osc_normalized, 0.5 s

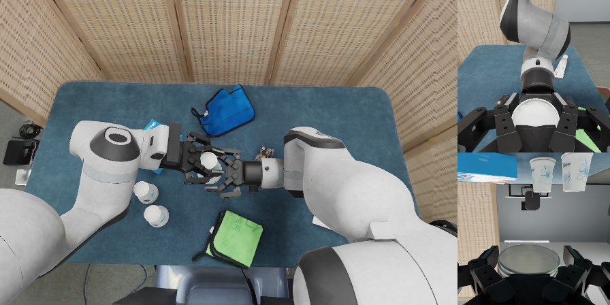R 453 61 173, -8 100 0, -100 -8 -1, 85. L 461 29 249, 6 -89 -46, -100 -7 1, 46. Camera 251 -3 873, 36 1 -93, 8 -100 2

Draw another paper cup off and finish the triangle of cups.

[0.000, 0.000, 0.000, 0.000, 0.000, 0.000, -0.99, -0.015, -0.039, 0.017, -0.003, -0.043, -0.003, -0.08]
